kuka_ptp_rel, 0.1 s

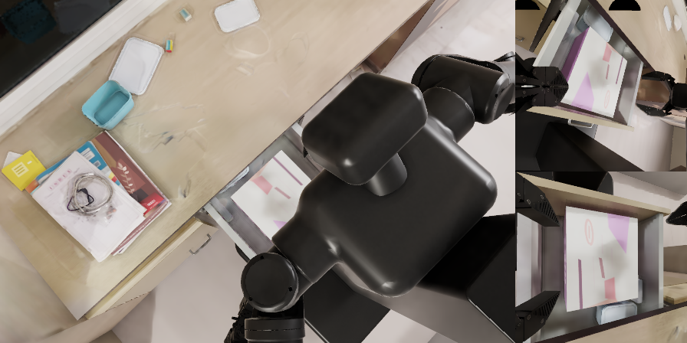R joints 31 -50 47 -153 39 59 49, 89 -68 194, 1 43 -90, 100 -2 0, 108. L joints 98 40 24 -126 -7 -24 -26, -8 216 221, 25 -65 -72, -94 -35 -1, 0. Camera 63 207 1296, 13 -13 -98, -70 -72 0

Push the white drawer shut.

L: PTP_REL {A1 -0.08, A2 -1.57, A3 -1.98, A4 3.23, A5 -1.22, A6 -3.92, A7 2.13}
